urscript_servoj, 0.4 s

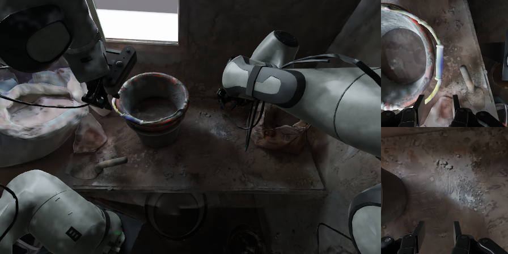R joints 25 5 1 -120 15 138 -2, 543 -7 257, 14 25 -96, 30 -93 -20, 41. L joints -14 -54 11 -146 11 99 81, 304 322 406, 10 0 -99, -99 -1 -10, 41. Camera -8 1 847, 56 14 -82, 30 -95 5
servoj([0.4292, 0.0932, 0.0249, -2.0966, 0.2678, 2.4077, -0.0339]) # right
rq_move(135) # right
servoj([-0.2444, -0.9451, 0.1987, -2.5460, 0.1836, 1.7225, 1.4068]) # left
rq_move(137) # left

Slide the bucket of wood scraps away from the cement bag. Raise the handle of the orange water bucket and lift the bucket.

rq_move(133) # right
servoj([-0.2445, -0.9451, 0.1988, -2.5512, 0.1836, 1.7248, 1.4071]) # left
rq_move(139) # left
